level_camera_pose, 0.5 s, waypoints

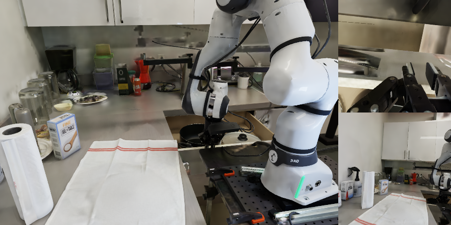R 195 619 959, -2 100 6, -96 0 -27, 24. Camera 795, 0 41 91, 100 0 0
R549655490498600506404500473024

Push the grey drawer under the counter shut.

R548665505498599515401500483024
